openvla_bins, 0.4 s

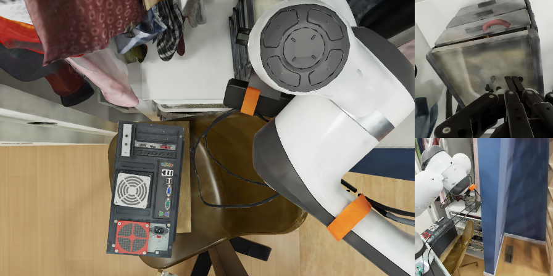R 119 -177 572, 13 -31 94, -97 -22 6, 5. Camera 731, 8 -2 -100

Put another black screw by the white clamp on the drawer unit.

128 129 128 128 128 128 1
